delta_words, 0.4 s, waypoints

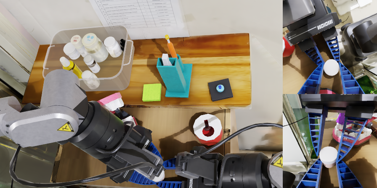R -171 738 181, -94 31 15, 16 0 99, 28. L -177 708 182, 38 90 -24, -53 0 -85, 36. Camera 717, -25 85 46, 96 28 0

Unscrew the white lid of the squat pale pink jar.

R left 1 cw 6 close 28 L away 1 ccw 7 close 36
